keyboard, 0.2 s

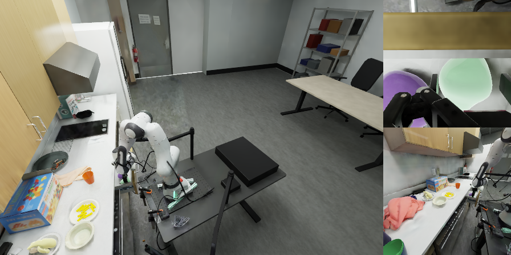R -557 1290 1058, 1 100 2, 29 2 -96, 75. Camera 1377, 0 58 82, 100 0 0

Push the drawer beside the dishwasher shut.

> d13 r45 s5 l1
